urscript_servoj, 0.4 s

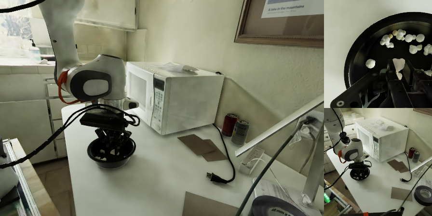R joints -31 5 16 -165 -12 171 -36, 338 -72 50, 1 0 -100, -54 84 -1, 19. Camera 46 -537 444, 71 60 -36, 67 -74 9
servoj([-0.5412, 0.0870, 0.2785, -2.8767, -0.2133, 2.9842, -0.6367])
rq_move(199)

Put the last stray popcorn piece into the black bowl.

servoj([-0.5137, 0.1386, 0.2384, -2.8445, -0.2821, 2.9913, -0.5738])
rq_move(139)
